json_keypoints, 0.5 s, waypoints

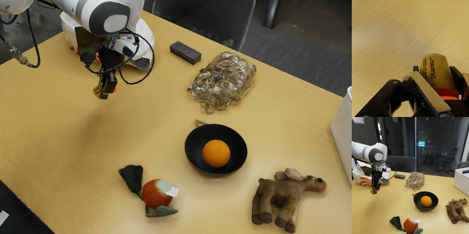R 505 130 94, -32 16 -93, 53 85 -3, 46. Camera 138 -466 735, 51 42 -75, 65 -76 1
{"arm": {"points": [543.0, 110.6, 206.2, 487.2, 102.1, 95.3, 522.3, 158.1, 93.0]}}

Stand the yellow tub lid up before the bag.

{"arm": {"points": [428.8, 109.5, 219.4, 421.2, 91.4, 100.3, 438.3, 110.9, 99.1]}}
